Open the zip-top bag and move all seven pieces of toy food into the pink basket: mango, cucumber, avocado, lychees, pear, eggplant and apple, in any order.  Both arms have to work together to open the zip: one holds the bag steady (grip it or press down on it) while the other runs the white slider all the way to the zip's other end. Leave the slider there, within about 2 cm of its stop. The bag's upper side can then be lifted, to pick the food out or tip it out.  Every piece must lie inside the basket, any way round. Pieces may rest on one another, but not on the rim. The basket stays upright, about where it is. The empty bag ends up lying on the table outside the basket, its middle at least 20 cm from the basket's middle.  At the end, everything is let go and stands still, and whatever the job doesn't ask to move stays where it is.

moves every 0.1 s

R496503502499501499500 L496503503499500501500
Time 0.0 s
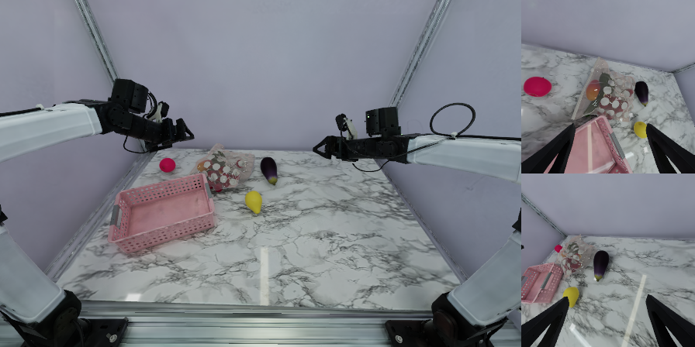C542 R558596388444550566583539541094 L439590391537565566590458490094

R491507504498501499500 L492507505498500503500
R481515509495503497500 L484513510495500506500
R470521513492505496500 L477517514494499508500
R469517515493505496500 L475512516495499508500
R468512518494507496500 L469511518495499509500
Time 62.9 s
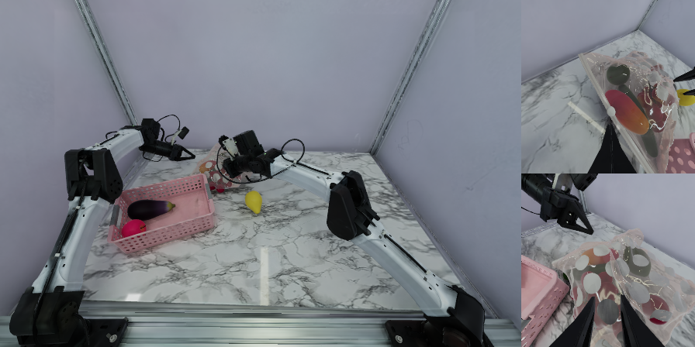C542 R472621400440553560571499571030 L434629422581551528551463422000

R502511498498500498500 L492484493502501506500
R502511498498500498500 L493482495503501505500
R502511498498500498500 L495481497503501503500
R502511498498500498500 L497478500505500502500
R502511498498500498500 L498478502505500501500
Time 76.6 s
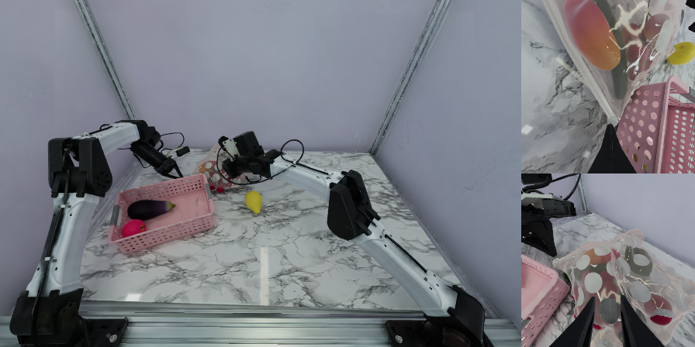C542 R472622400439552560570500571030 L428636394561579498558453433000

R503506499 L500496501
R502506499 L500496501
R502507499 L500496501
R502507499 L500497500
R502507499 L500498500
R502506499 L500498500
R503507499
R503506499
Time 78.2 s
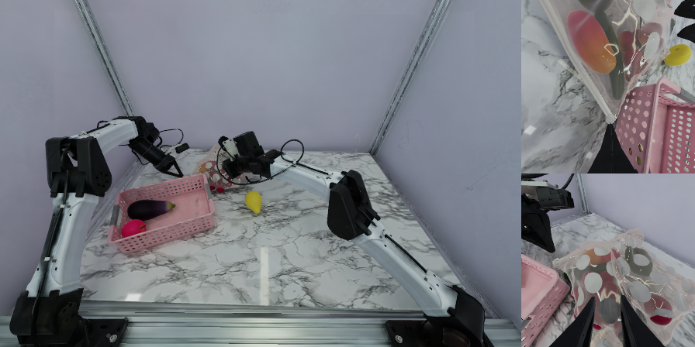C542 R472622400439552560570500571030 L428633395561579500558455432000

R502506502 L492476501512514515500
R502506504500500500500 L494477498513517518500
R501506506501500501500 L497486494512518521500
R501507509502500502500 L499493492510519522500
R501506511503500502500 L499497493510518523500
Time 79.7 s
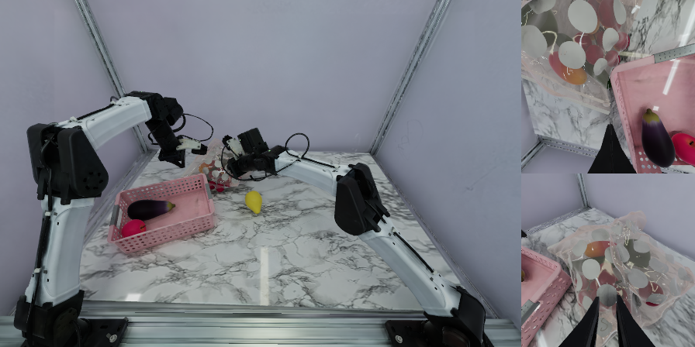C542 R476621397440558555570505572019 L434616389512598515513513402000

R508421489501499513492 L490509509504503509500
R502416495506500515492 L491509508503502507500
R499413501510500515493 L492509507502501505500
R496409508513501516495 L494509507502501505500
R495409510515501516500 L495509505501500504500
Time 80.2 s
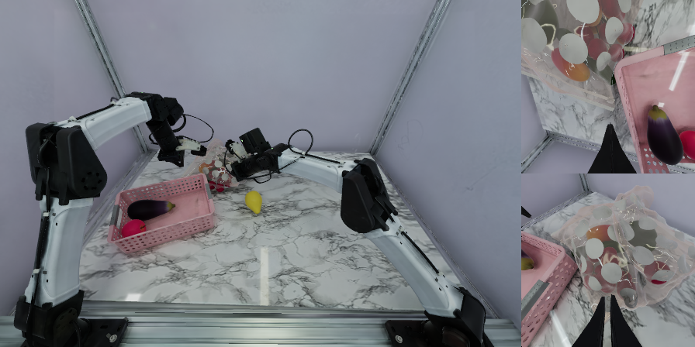C542 R479624392441565548570511571006 L432617391507598518510517402000

R494410511515501516500 L497508503
R494408512516501517500 L498507502
R493410512516500517500 L499506500
R494416511516500516500 L500506500
R497418504512500515500 L501506499
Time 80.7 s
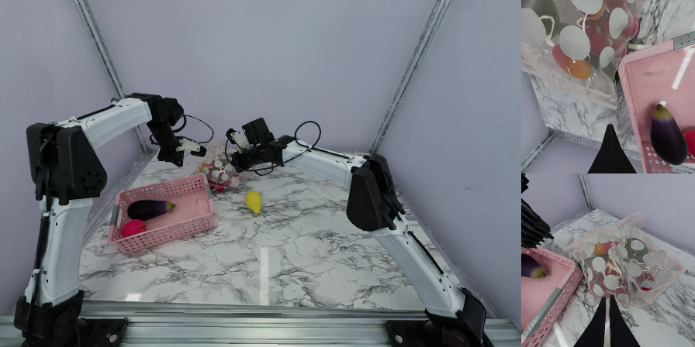C542 R479610393437557552569511571005 L431617392505598519510519402000

R498439501508500512500 L501505499
R508459490500498511500 L501505499
R517476483494497511500 L500505499
R516495485493497507500 L501505499
R522502484491497509495 L500504499
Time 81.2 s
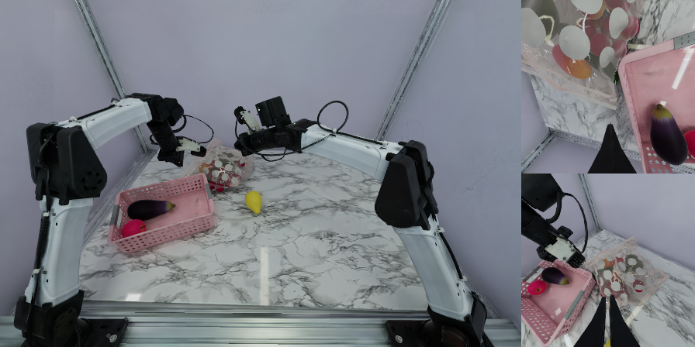C542 R485591390429547552566520572003 L431617392505598519510519402000

R523507482490496512495 L501504499
R523519479488495511500 L500503499
R526516478487494513500
R526508479488494516500
R525509477489494515506
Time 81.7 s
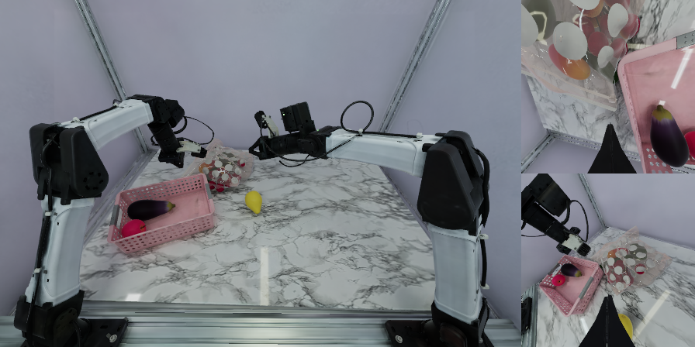C542 R497593382422544543561540569000 L431619392505598518510518402000

R526509475488493516500
R527508474488493517500
R524511475488493515500
R527513474487493515500
R528512474487492515500
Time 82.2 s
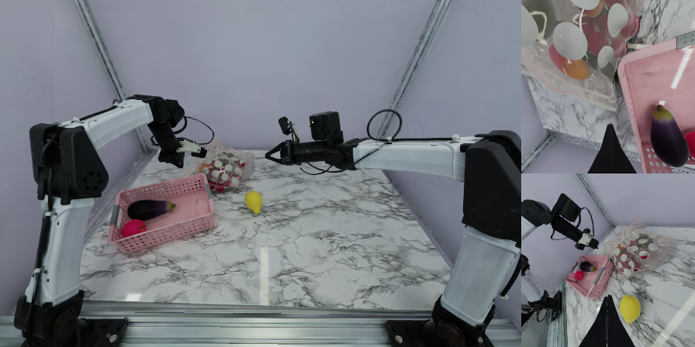C542 R510593374413534535549559564000 L431619392505598518510518402000

R526514473487492514500
R528513472487492515500
R528512472487492515500
R527514471487492514500
R524513475488492513500
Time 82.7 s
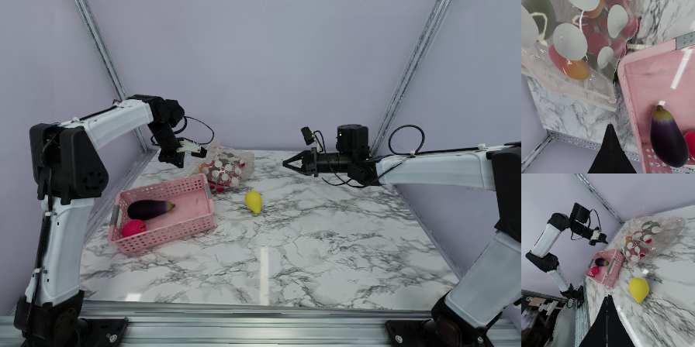C542 R523593366406522527534576556000 L431619392505598518510517402000

R519512478490493511500
R515513480491493509500
R513514482492494507500
R510514484493495505500
R509515486493496504500
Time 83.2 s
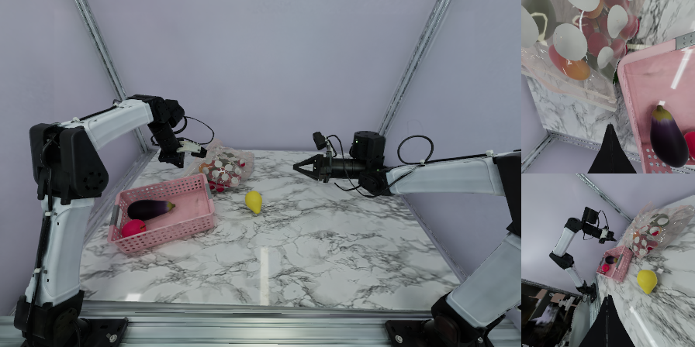C542 R529592361403513521523583551000 L431619392505598518510517402000

R507516487494496503500
R507517489494497503500
R507518490493497502500
R508519490493497502500
R505518491494498501500
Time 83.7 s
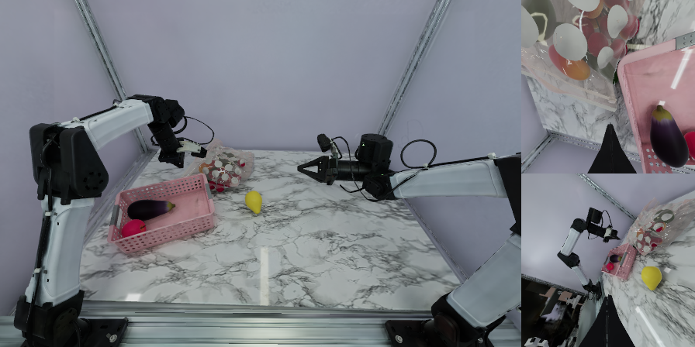C542 R532592359402509519518585549000 L431619392505598518510517402000

R503519492495498500500
R501519493496499499500
R500519494496499499500
R500520495496499499500
R500520496496499499500
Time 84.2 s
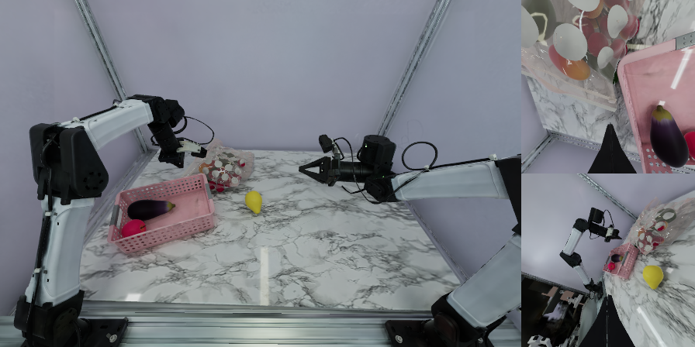C542 R533592358402508518516586549000 L431619392505598518510517402000

R500519497496499498500
R499515499496499499500
R499513500497500499500
R499512501497500499500
R499509501
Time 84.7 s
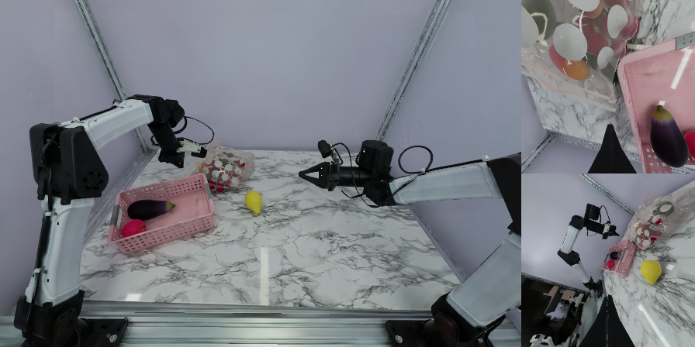C542 R533596357402510517517587546000 L431619392505598518510517402000

R499503501
hold
R499498500
R500498500
R500498501
R500498501
R500498501
R500498501
R500498501
R500498501
hold
R500498501
R500498501
hold
L500502499499498500500
L500504498497496500500
L498508495493490500500
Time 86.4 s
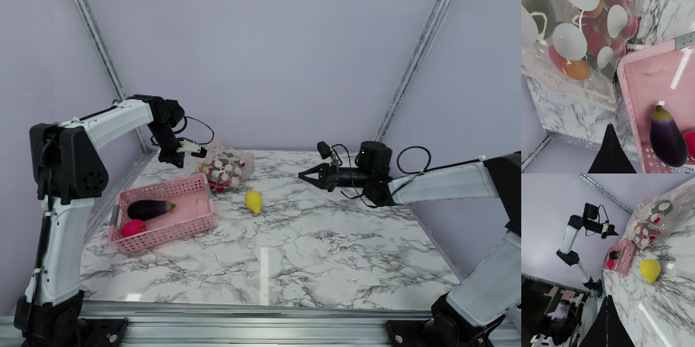C542 R533597357402510517517587545000 L431619392505598518510517402000

L497513494489485501500
L497519492487483501500
L496525488484482502500
L495523486485485502500
L496516489489488501500
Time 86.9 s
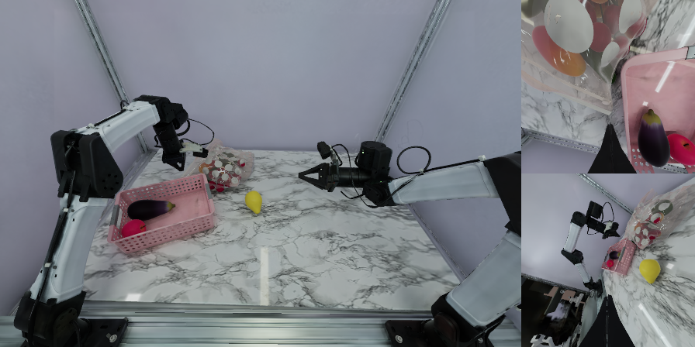C542 R533597357402510517517587545000 L431622391503600508525507403000

L497514491491492501500
L498514493493495501500
L498518496493496501500
L498521496493497502500
L499522497493497501500
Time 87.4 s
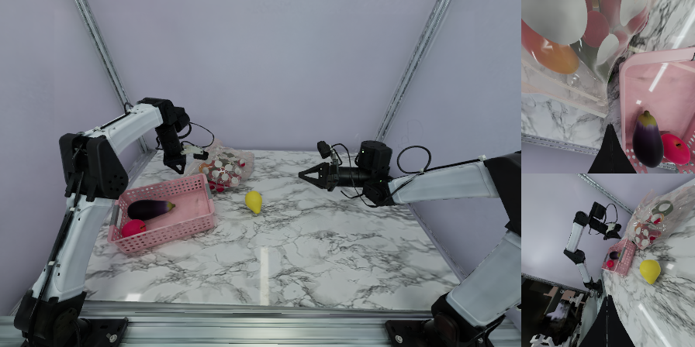C542 R533597357402510517517587546000 L431625389501600502530502405000

L499521497494498501500
L499519498495498501500
L499518499496498501500
L499519500496498501500
L499521502497499501500
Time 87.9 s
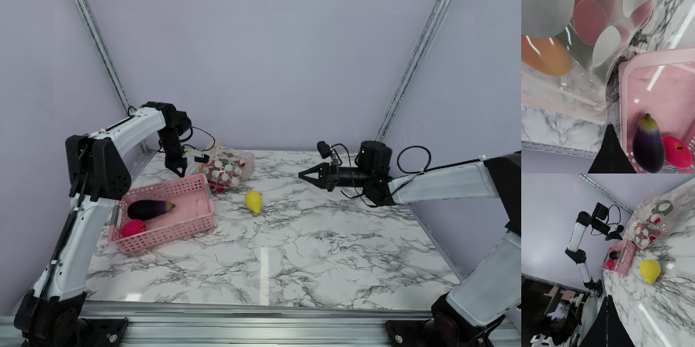C542 R533597357402510517517587545000 L431628389501600499530499405000

L499519505498500501500
L499517509500502500500
L500515514502505500500
L500515516503506500500
L499513514502506500500
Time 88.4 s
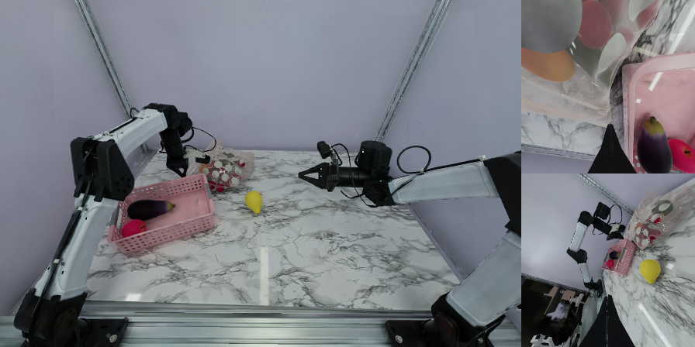C542 R533597357402510517517587545000 L431629391501600501527500404000

L498514512501505500500
L498514513502505500500
L498514512501506500500
L497514511501505500500
L497514512501504500500
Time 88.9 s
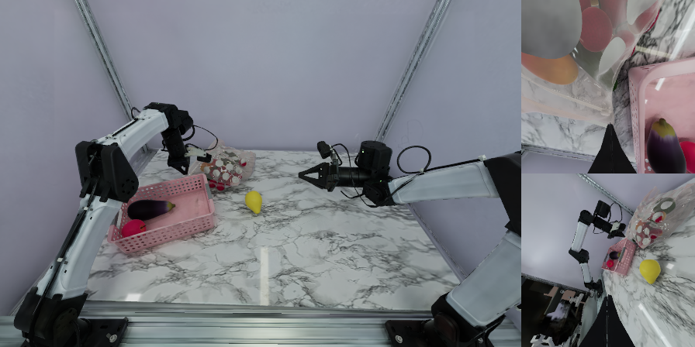C542 R533597357402510517517587545000 L432629394502600504522504402000

L496515510500504500500
L496514509
L496515506
L495515502
L495514502
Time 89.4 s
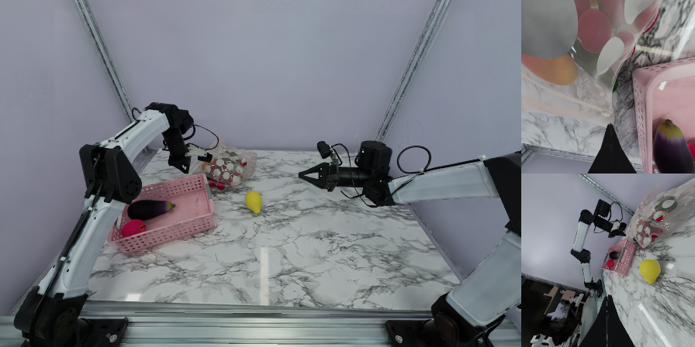C542 R533597357402510517517587545000 L432629396503600506518506402000

L495514502
L495514502
L495513502
L496510501
L496505501
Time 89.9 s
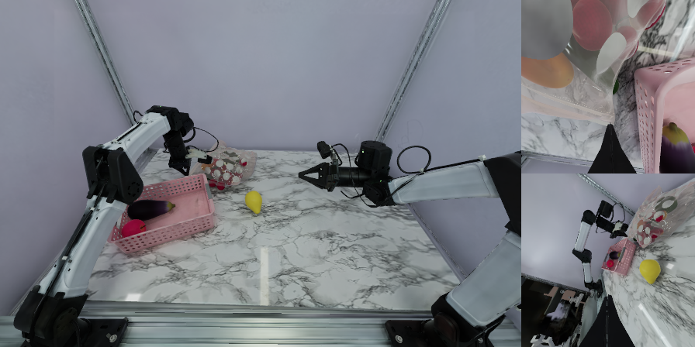C542 R533597357402510517517587545000 L432632397503600504518504402000

L497502501
L498502500
L499502500
hold
hold
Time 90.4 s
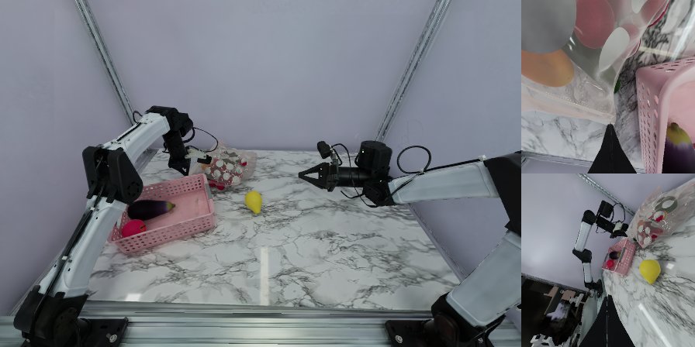C542 R533597357402510517517587545000 L431633397503600504518504402000

hold
hold
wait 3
L500496500501501500500
L500493500502502500500
L501485498503506500500
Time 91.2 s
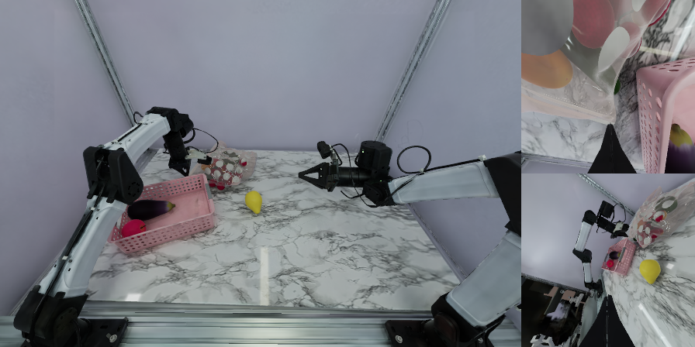C542 R533597357402510517517587545000 L431634397503600504518503402000

L500476496504509500500
L501465496506513500500
L502460494506517500500
L503464491505520500500
L504470488503521500500
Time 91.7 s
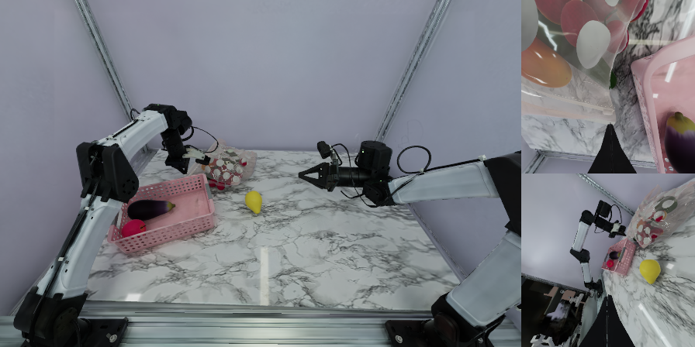C542 R533597357402510517517587545000 L430630396502600506502506400000

L504477487502517500500
L506479489502518500500
L507480489502519500500
L507478491503517499500
L507478490503515499500
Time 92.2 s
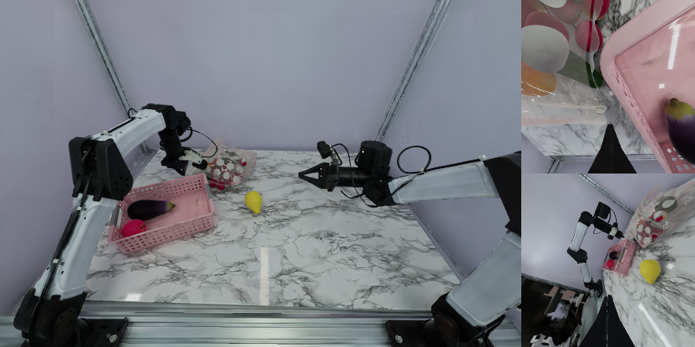C542 R533597357402510517517587546000 L430630394501600504485504401000

L507477491503514499500
L508477493503510499500
L508476496504507498500
L508476496504504498500
L508476496504503498500
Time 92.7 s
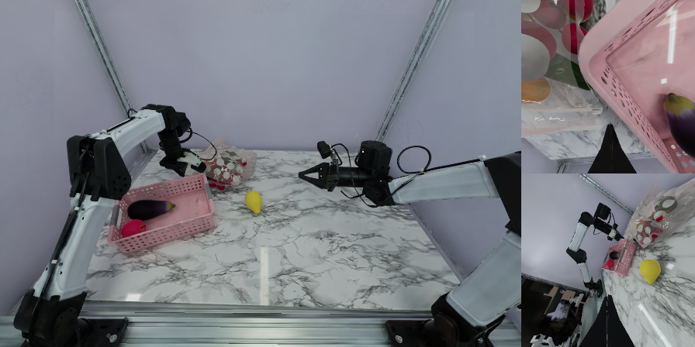C542 R533597357402510517517587546000 L429630392501600503476503403000

L507476496504503498500
L508476496504503498500
L507477496504502498500
L505481497503501498500
L502490497
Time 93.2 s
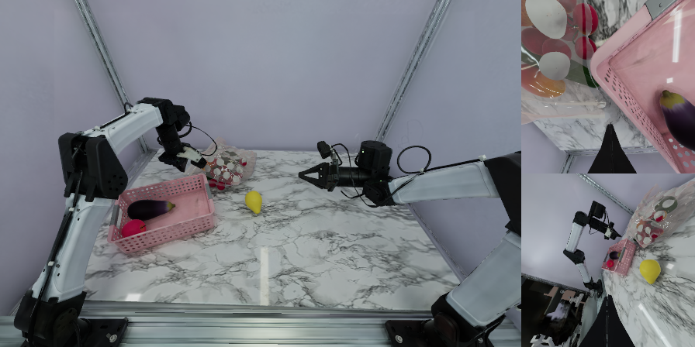C542 R533597357402510517517587546000 L432623392502600508474508404000

L500500498
L500507498
L500507498
L500507498
L500507499
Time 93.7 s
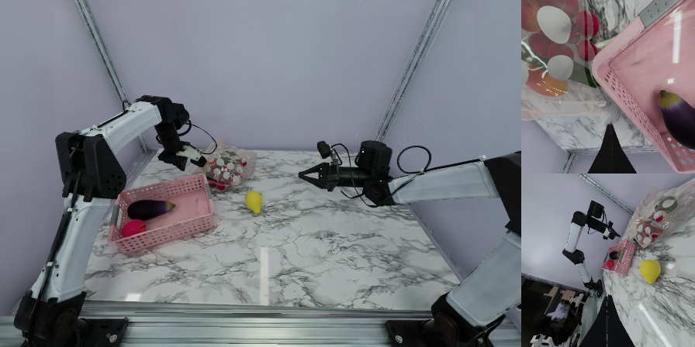C542 R533597357402510517517587546000 L432622392503600508473508404000

L499507499
L499506500
L499506500
L499504501
L500504501
L500504501
L500504501
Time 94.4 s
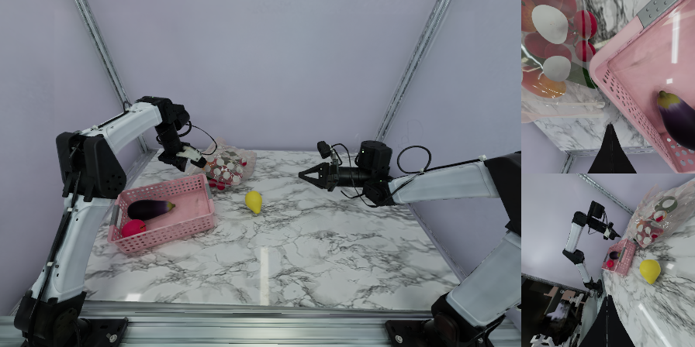C542 R533597357402510517517587546000 L432623391503600507473507404000

L499503501
L500502501
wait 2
L500498501
L500498501
L500500501
L500502501
L500507501501498500500
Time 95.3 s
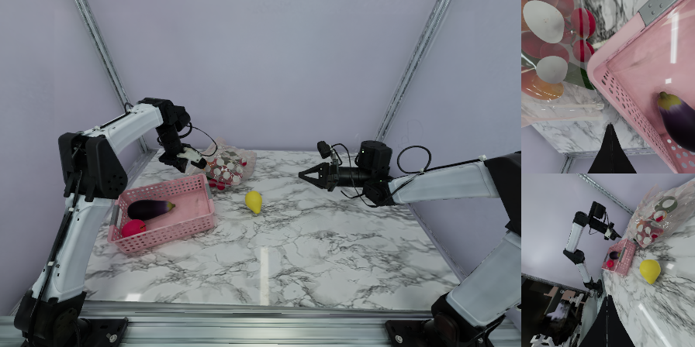C542 R533597357402510517517587546000 L432624391503600506473506404000

L501512501
L501513501501497500500
L502509504503497499500
L502504506505497499500
L502503505505498499500
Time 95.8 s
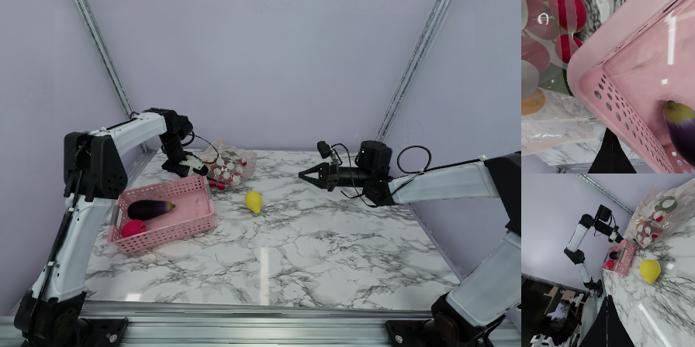C542 R533597357402510517517587546000 L432633390502600502475503403000

L502500506505498499500
L502496508506498499500
L502491514507498498500
L502491518507499498500
L501490523508499498500
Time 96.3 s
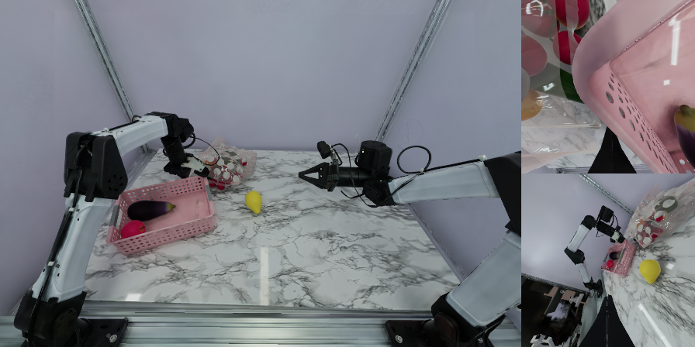C542 R533597357402510517517587546000 L432635393503600505476506403000

L501491528508499498500
L499496528508500499500
L498498526507500499500
L497499526508502499500
L497496530511504499500
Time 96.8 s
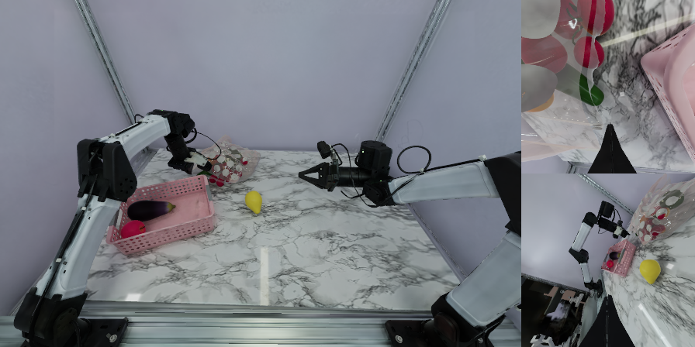C542 R533597357402510517517587546000 L433635402504599514476514404000

L497495532513507500500
L497495535515509500500
L498494539518510500500
L499493541519511500500
L499494541519512501500
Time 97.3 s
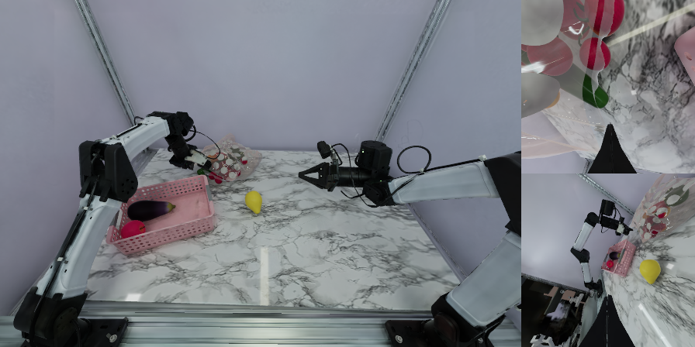C542 R533597357402510517517587546000 L433635410507597525466526409000

L499494539518512502500
L498492533517512500500
L497492527517511499500
L495483517518511494500
L495461512522510489500
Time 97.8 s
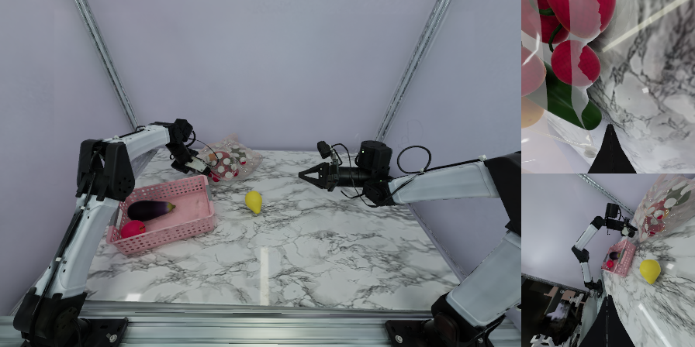C542 R533597357402510517517587546000 L432643414510595530456531416000

L496432513529511483514
L500423521530508485506
L502424520530510484505
L504442517528511483500
L504459507525514481507
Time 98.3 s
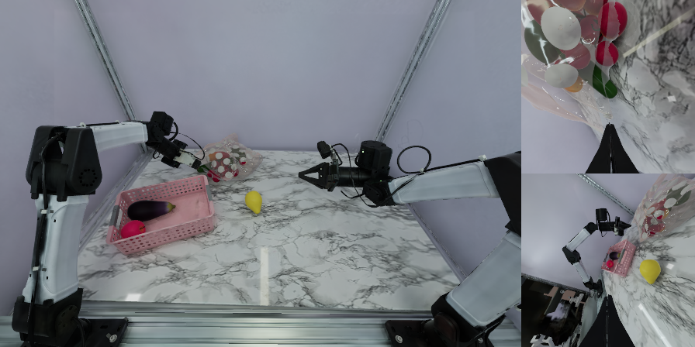C542 R533597357402510517517587546000 L430630414530583547457556429003

L502466507525514480516
L502463511528515479515
L504459513530515478517
L506457512531516478511
L506455511531516478517
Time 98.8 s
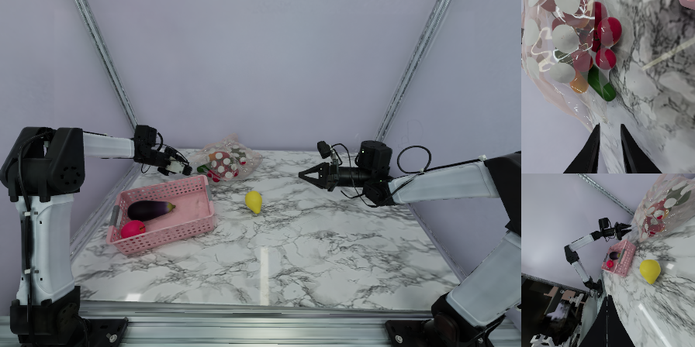C542 R533597357402510517517587546000 L428633413555565554465576444030

L505454510532517478511
L505456508531516479515
L504462505528516480509
L504472503522513484509
L504481501517511487500
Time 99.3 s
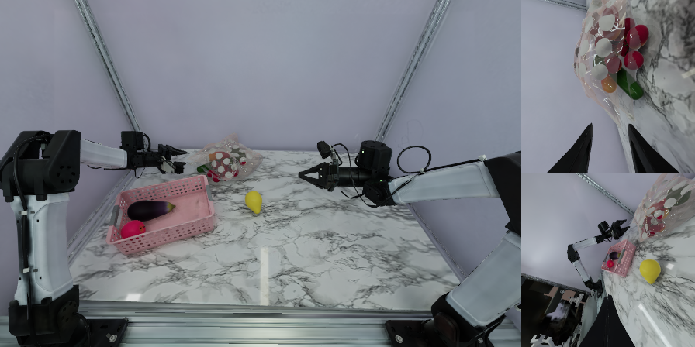C542 R533597357402510517517587546000 L428624415574535558478593472049

L504487499511507491500
L503488498508505494500
L501489498505503496500
L500491499504502497500
L499494499503501498500
